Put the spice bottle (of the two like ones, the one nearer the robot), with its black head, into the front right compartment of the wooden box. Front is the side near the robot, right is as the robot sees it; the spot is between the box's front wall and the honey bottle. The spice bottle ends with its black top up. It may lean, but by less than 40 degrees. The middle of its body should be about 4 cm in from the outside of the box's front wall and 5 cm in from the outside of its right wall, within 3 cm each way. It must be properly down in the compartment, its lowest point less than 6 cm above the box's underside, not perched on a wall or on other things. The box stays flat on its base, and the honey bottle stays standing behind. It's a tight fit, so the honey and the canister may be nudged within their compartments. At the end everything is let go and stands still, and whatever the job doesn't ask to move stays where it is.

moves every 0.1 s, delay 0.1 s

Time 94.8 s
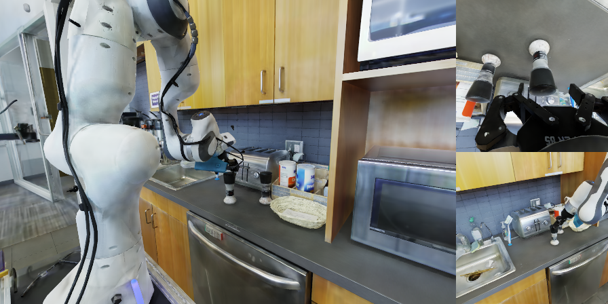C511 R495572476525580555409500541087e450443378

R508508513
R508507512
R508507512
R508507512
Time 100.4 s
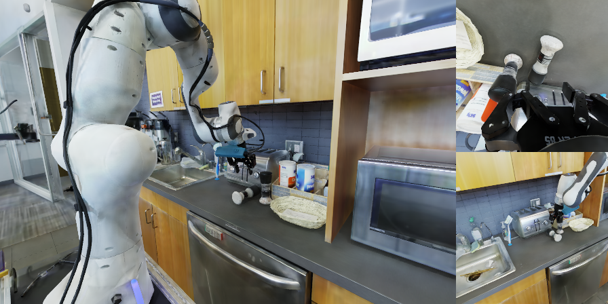C511 R517573482523594525418505556071e457448383

R511535534490511500500
R511532528491511498500
R511528524492511497500
R508524522494509497500
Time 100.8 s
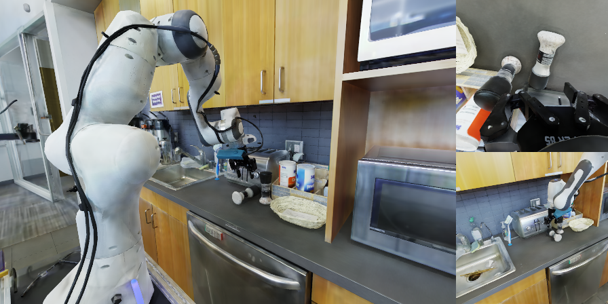C511 R519580487524596514423510562071e459454392

R507521519495508497500
R506519517496508497500
R506518515496508497500
R505518514496507497500
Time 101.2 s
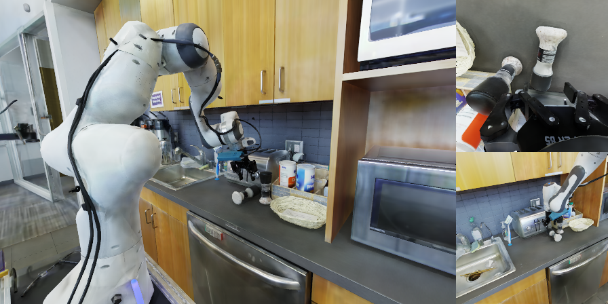C511 R521584490527596507428515567071e459458398

R504518514496507497500
R503517514497506498500
R502515513498505498500
R501512512499503499500
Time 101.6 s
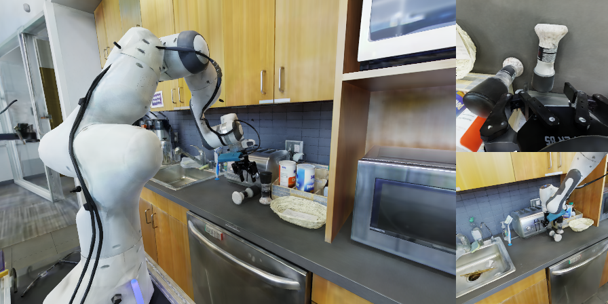C511 R522586491529596502432519571071e459461401

R500510510
R499509509
R498509509
R498510509
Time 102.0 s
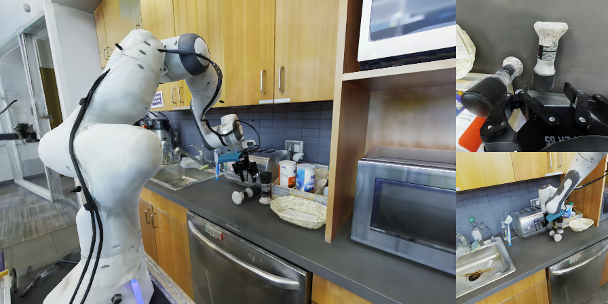C511 R523586492529596501433520571071e459462402

R498509508
R499507506
R500504503
hold
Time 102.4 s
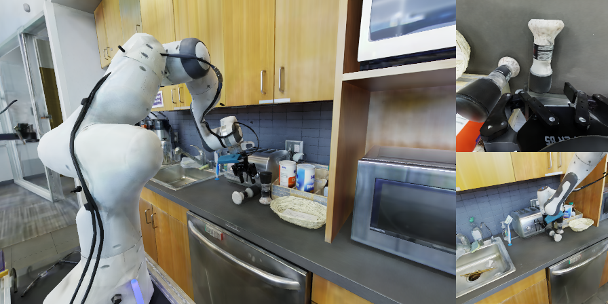C511 R522589494529596501433520572071e459464404

R501498499
R500497499
R499498498
R499498498
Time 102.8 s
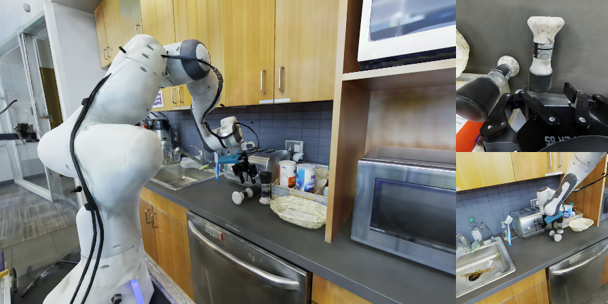C511 R523589494530595501434520572071e459465405

R499499498
R499499498
R499499498
R499499498
R499499498
R501506498
R503513498500500499500
R506521498
R507527499
R506524502
R507523505503501499500
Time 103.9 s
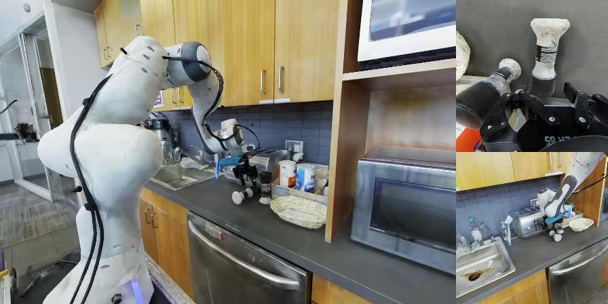C511 R524594492530595498434522572071e460466406

R508520506503501499500
R508519507503500499500
R508517508503500499500
R507516509503500499500
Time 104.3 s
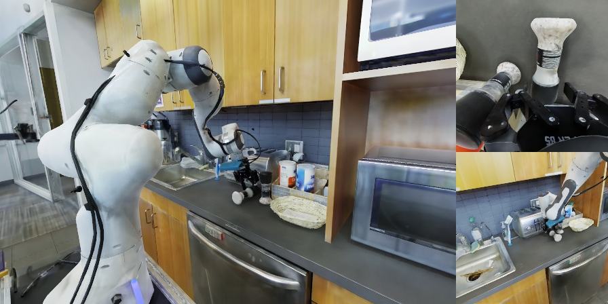C511 R525597491530595499434522572071e460468407

R508515509503500499500
R508515509503500499500
R508515509503500499500
R507513509503500499500
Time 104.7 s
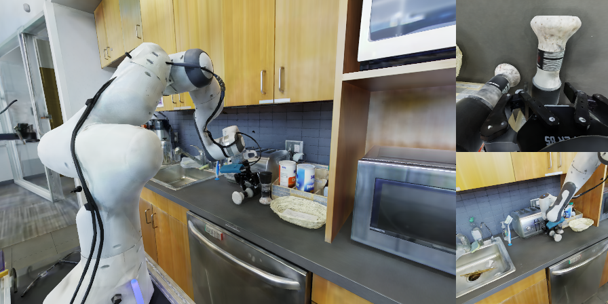C511 R525601491531595499435522572071e461470408

R507510509503500499500
R506508509
R506506509
R505506509
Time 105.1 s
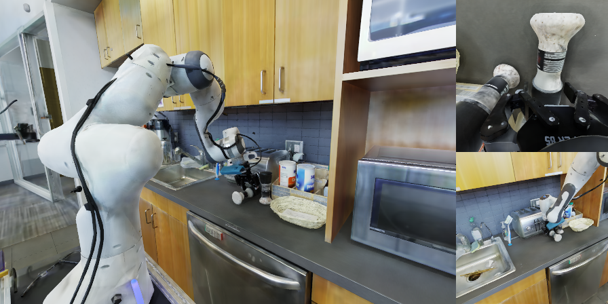C511 R526602491531595499435522573071e461471409

R504506507
R503505505
R502503502
R502501501
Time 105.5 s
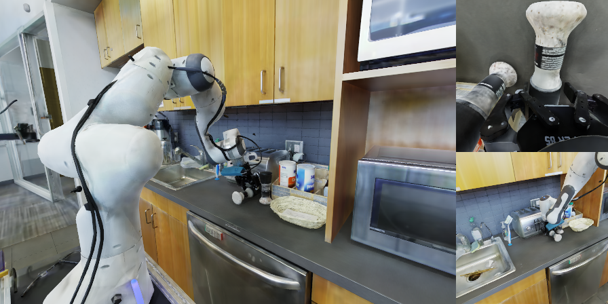C511 R527603493532595501435521573071e462473410

hold
hold
R499499499
R498499499
